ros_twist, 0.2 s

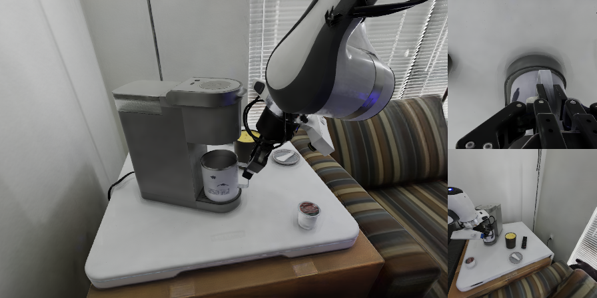R 625 143 106, 33 21 -92, -53 85 0, 15. Camera 325 479 434, 65 -57 -51, -67 -74 -4

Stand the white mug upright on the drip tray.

twist: {linear: {x: 0.000, y: 0.000, z: 0.000}, angular: {x: 0.00, y: 0.00, z: 0.00}}
gripper: {position: 0.042}
